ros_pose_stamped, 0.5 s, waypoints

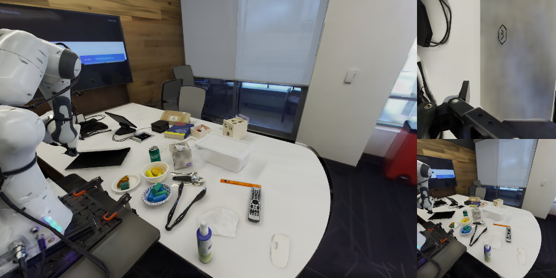R 566 -361 130, 31 -62 -72, -43 58 -69, 88. Camera -636 33 678, 47 -75 -47, -85 -52 -3
pose: {position: {x: 0.5659, y: -0.3612, z: 0.1302}, orientation: {x: -0.270, y: 0.887, z: -0.369, w: 0.063}}
gripper: {position: 0.0880}

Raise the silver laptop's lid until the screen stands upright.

pose: {position: {x: 0.6154, y: -0.4334, z: 0.2218}, orientation: {x: -0.270, y: 0.882, z: -0.381, w: 0.063}}
